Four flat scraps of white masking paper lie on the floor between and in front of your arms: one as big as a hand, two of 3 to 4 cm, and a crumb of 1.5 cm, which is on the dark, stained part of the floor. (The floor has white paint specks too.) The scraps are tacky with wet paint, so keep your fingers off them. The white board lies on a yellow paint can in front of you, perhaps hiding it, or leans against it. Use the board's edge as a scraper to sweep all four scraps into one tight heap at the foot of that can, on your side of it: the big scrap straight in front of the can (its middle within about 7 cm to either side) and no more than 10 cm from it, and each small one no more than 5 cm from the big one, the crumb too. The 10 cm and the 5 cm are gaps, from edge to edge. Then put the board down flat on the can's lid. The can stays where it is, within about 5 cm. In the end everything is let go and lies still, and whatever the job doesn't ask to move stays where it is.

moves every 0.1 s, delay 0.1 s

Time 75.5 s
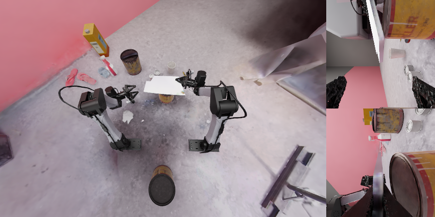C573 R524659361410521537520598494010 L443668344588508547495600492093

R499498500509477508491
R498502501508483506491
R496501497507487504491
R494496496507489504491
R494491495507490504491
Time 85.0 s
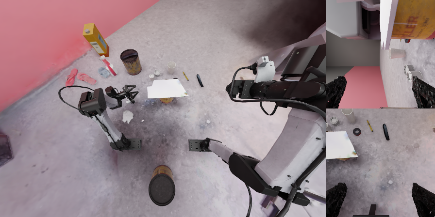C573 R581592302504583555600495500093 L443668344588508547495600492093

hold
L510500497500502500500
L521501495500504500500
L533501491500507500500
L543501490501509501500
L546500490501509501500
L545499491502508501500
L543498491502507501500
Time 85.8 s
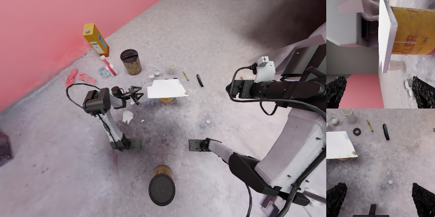C573 R581592302504583555600495500093 L456670340593509537494599491093

L543498492502507501500
L543499492502507501500
L543499492502507501500
L537500493501506501500
L531500495501505501500
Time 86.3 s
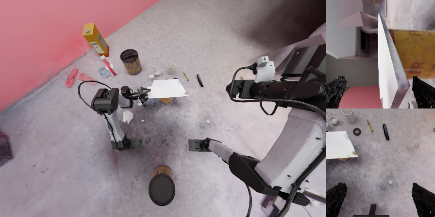C573 R581592302504583555600495500093 L474670335597510524492599492093

L518500499
L509500502
L503499504
L502499504
L502499504
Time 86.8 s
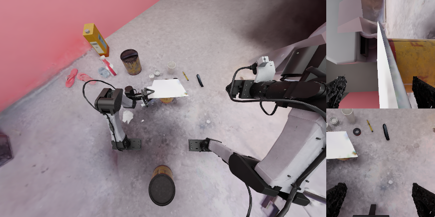C573 R581592302504583555600495500093 L479670333597510520491599493093

L502499504
L502499504
L502499503
L502499503
L501499502
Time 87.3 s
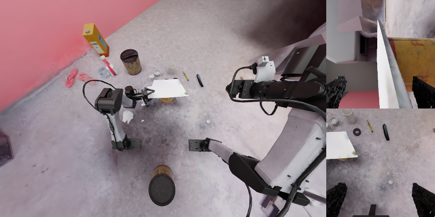C573 R581591302504583556600495500093 L480670334597511521491599493093

hold
hold
hold
L500500500500500500460
L500500500500500500460
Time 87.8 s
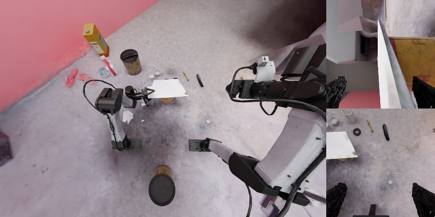C573 R581591302504583556600495500093 L480670335597510521491599494084

L500499500500500500460
L500499500500500500460
L500498500500500500460
L500498500500500500474
L500498500500500500490
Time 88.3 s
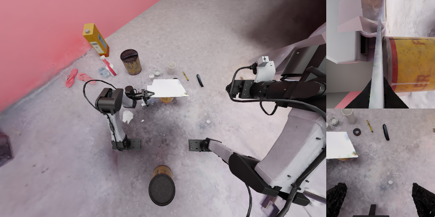C573 R581591302504583556600495500093 L480670335597510521491599494010

L500497500500500500491
L500497500500500500491
L500497500
L500498500
L500498500
L500498500
L500498500
L501498500
L501498500
L500498500
L500498500
L500498500
L500498500
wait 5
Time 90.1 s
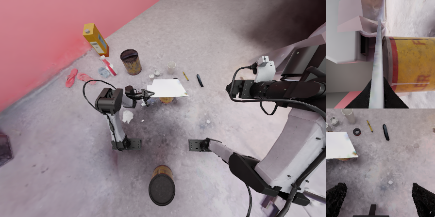C573 R581591302504583556600495500093 L480670335597510521491599493010

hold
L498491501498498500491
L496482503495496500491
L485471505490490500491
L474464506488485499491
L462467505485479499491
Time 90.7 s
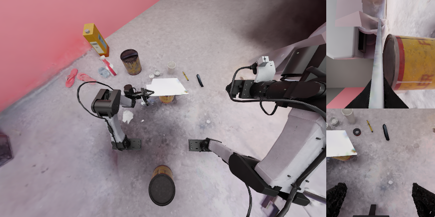C573 R581591302504583556600495500093 L479664335596513526491598485010

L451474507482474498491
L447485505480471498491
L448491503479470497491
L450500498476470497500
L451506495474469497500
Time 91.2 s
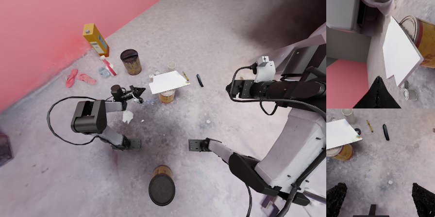C573 R581591302504583556600495500093 L462651336583518552501594465000

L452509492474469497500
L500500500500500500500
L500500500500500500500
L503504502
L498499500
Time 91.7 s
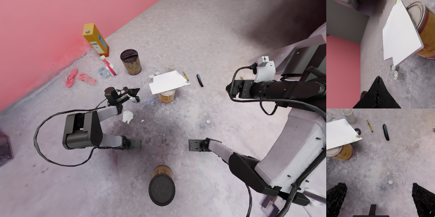C573 R581591302504583556600495500093 L454649335572525565511588454000

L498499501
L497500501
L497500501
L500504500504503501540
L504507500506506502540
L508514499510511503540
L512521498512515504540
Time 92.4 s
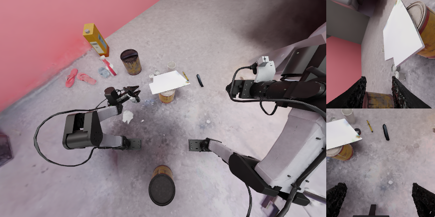C573 R581591302504583556600495500093 L454649335573525564509589455042

L516525496517519505540
L519523496522522506528
L519521496526523506512
L521520495528524505505
L521518493527522504500
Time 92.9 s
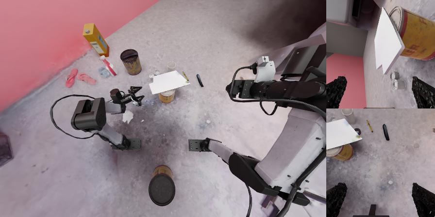C573 R581591302504583556600495500093 L458661334582521553497594466092

L519516492525520503500
L515512492522517502500
L512509493519514502500
L509506494513510501500
L507505494509508500500
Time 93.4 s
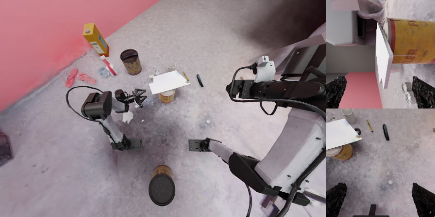C573 R581591302504583556600495500093 L463667333590514541490599489093

L505505495505506500500
L504506495504505500500
L504507495502504500500
L504507495502504500500
L503506496501503499500
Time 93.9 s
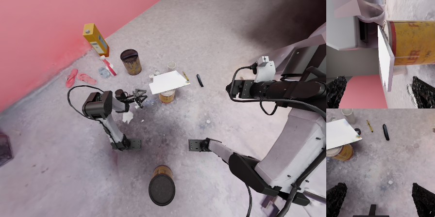C573 R581591302504583556600495500093 L464667332591512539489599495093

L502504497
hold
hold
hold
hold
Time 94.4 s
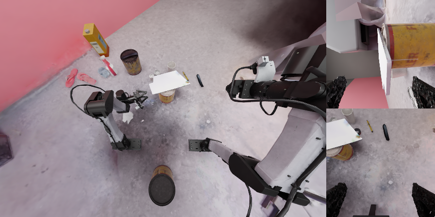C573 R581591302504583556600495500093 L465668331592511537489599497093

hold
hold
L507501506
L514502511
L523503517
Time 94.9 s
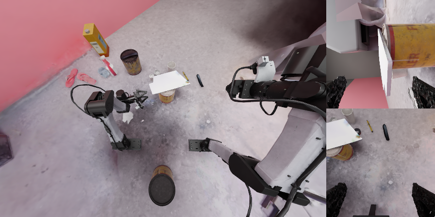C573 R581591302504583556600495500093 L466668332593511535490599497093

L527505523
L527505527499495501500
L527505530499494501500
L520504528499493501500
L515504525499493501500
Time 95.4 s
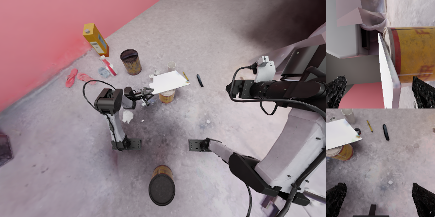C573 R581591302504583556600495500093 L479669338595510531490599498093

L506504518499493501500
L500504513498493501500
L496504510498493501500
L496504509499494501500
L496504508499495501500
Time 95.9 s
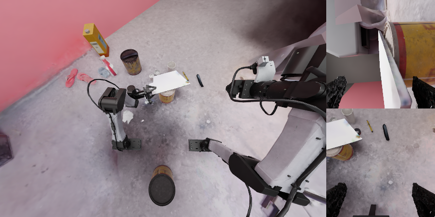C573 R581591302504583556600495500093 L483669341594510532490599498093

L496504507499495501500
L497503506499496501500
L498502504499497501500
L498501503
hold
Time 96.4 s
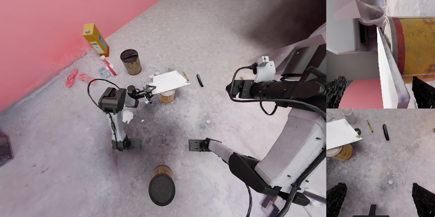C573 R581591302504583556600495500093 L482670343593511536489599497093

hold
hold
hold
L500499500500500500460
L500498500501500500460
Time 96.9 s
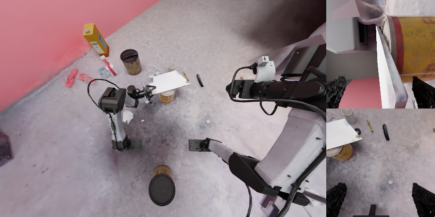C573 R581591302504583556600495500093 L482670343592512537489599495084

L500497500501500500460
L500497500501500500460
L500496500501500500460
L500495500502501500474
L500494500502500500490
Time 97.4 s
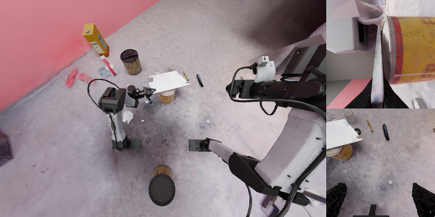C573 R581591302504583556600495500093 L482670343592512536489599495010

L500494500502500500490
L501494500502501500490
L500494500
L500494500
L501494500
L501494499
L501494500
L500495500
L500496499
L500497499
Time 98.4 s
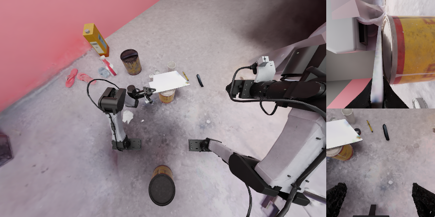C573 R581591302504583556600495499093 L482670343592512536489599495010

L501497499
L501497499
L500497499
L500497499
L500498499
L501498499
L501498499
L500498499
L500498499
L500498499
L501498499
L501498499
L500498499
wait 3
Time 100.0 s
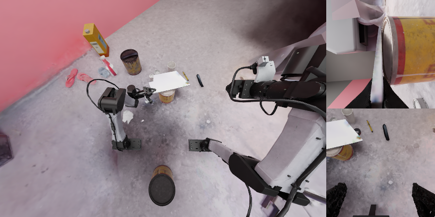C573 R581591302504583556600495499093 L482669343593512536489599495010

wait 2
L499493499
L497488497
L494487493500500499491
L491490489
L487497485497501499491
